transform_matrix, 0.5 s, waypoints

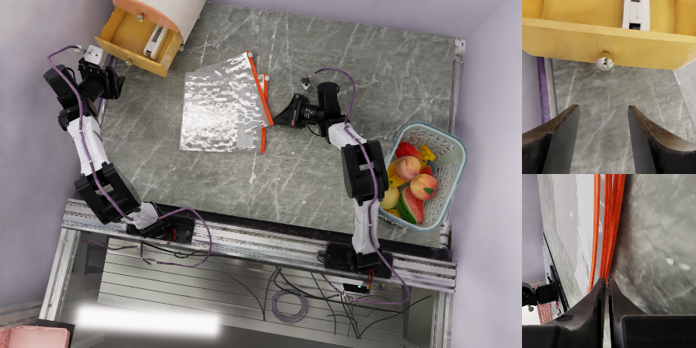R 394 11 25, 13 90 -41, 20 -43 -88, 5. L 397 486 181, 87 -18 -45, -17 -98 6, 47. Camera -52 -11 1371, 19 3 -98, 17 -99 0
right matrix: 0.972 0.197 0.129 0.394 -0.034 -0.425 0.904 0.011 0.233 -0.883 -0.407 0.025; gripper: 0.005
left matrix: 0.459 -0.169 0.872 0.397 -0.022 -0.984 -0.179 0.486 0.888 0.063 -0.455 0.181; gripper: 0.047

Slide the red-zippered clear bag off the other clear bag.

right matrix: 0.972 0.197 0.129 0.395 -0.034 -0.425 0.904 0.011 0.233 -0.883 -0.407 0.025; gripper: 0.000
left matrix: 0.300 -0.212 0.930 0.413 -0.062 -0.977 -0.202 0.487 0.952 0.003 -0.306 0.139; gripper: 0.046
